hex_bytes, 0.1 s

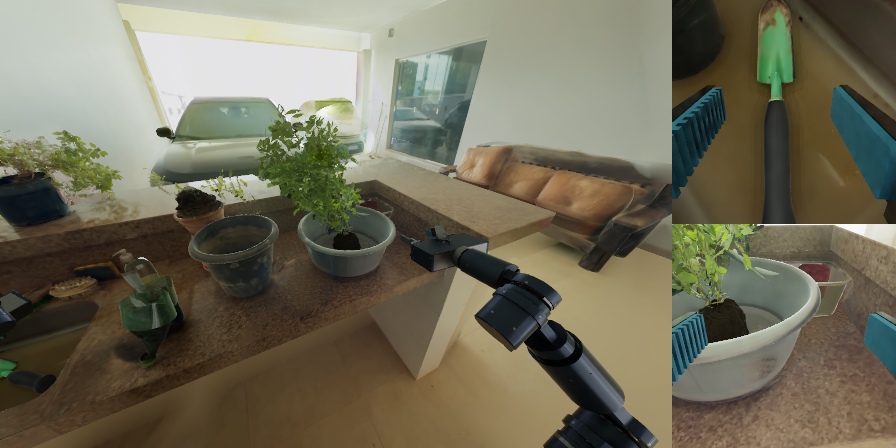R 238 352 527, -29 26 92, 95 -1 30, 80. L -880 531 303, -64 75 15, 22 0 98, 52. Base. Camera 589, 0 51 86, 100 0 0

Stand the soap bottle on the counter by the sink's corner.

80080080080080080020280F89B77F72C8238A870D800800800
